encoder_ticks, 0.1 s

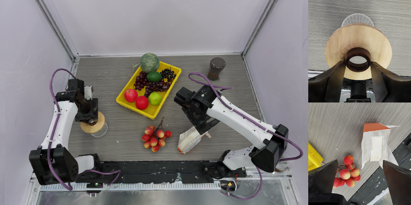R joints 48 78 76 -89 22 108, 173 -162 189, 26 -27 -93, -85 -52 -9, 84. L joints 6 70 59 -62 0 0, 218 326 141, 28 3 -96, 10 -99 0, 43. Camera -170 -1 952, 50 2 -86, 0 -100 -3
2591,2940,2917,1034,2298,3273,84,2113,2844,2718,1337,2048,2043,43

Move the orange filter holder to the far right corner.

2578,2945,2892,999,2299,3266,84,2114,2844,2718,1337,2048,2044,0
